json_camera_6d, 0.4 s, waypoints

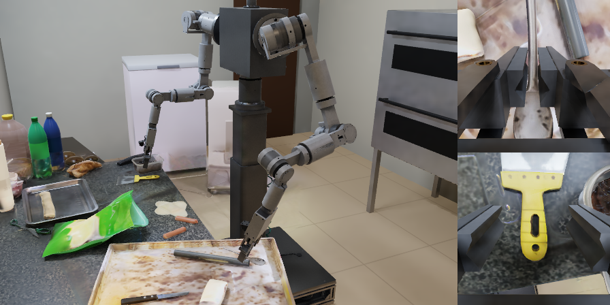R -430 58 2190, -24 93 29, -21 -34 92, 56. L 49 339 1405, -33 80 50, 50 -30 81, 8. Base. Camera 890, 0 -94 -34
{"right": {"position": [-0.430, 0.058, 2.190], "rotation": [-0.949, -0.158, -0.271, -0.206, -0.338, 0.918], "gripper": 0.056}, "left": {"position": [0.049, 0.339, 1.405], "rotation": [-0.803, -0.514, 0.302, 0.499, -0.302, 0.812], "gripper": 0.008}, "base": [0.000, 0.000, 0.000]}

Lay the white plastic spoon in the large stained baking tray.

{"right": {"position": [-0.417, 0.069, 2.196], "rotation": [-0.961, -0.100, -0.259, -0.209, -0.350, 0.913], "gripper": 0.058}, "left": {"position": [0.050, 0.349, 1.407], "rotation": [-0.802, -0.514, 0.304, 0.501, -0.301, 0.812], "gripper": 0.000}, "base": [0.000, 0.000, 0.000]}
